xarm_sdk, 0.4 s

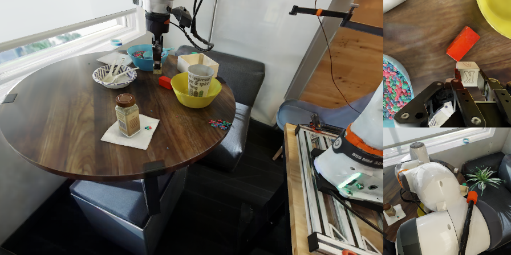R 675 -67 87, 2 -1 -100, -43 90 -2, 29. Camera 365 513 371, 19 -73 -66, -93 -34 11
arm.set_servo_cartesian([674.7, -67.2, 87.5, -178.9, 0.8, -154.8])
arm.set_gripper_position(278)

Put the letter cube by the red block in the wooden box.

arm.set_servo_cartesian([639.1, -126.0, 108.0, -180.0, 0.0, -143.7])
arm.set_gripper_position(0)
